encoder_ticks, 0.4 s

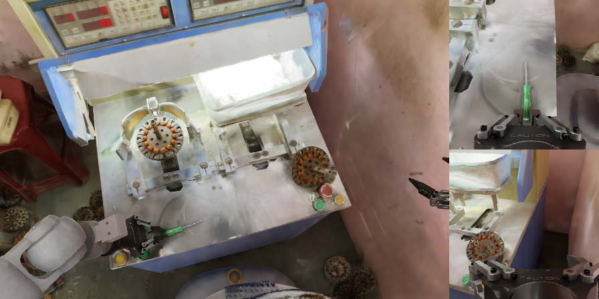R joints -133 51 109 122 56 -31 -49, 298 -436 189, 75 33 -57, 38 -92 -3, 101. L joints 117 -7 -62 -133 -33 29 40, 255 174 12, 11 -52 -84, -98 -21 -1, 13. Camera 120 35 845, 39 -5 -92, -12 -99 0
535,2623,3293,3441,2686,1692,1489,101,3376,1971,1342,537,1674,2380,2503,13

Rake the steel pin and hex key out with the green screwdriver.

535,2623,3293,3441,2686,1692,1489,101,3357,2022,1336,519,1591,2425,2451,0
